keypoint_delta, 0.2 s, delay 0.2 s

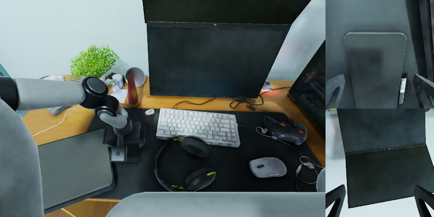R 309 112 179, -14 36 92, -99 -13 -10, 89. L -125 498 322, -1 100 1, -100 -1 -3, 89. Base. Camera 533, 0 70 72, 100 0 0

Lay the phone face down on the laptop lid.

R500500500496499500504501500 L501512501496501499505501499 B500500500
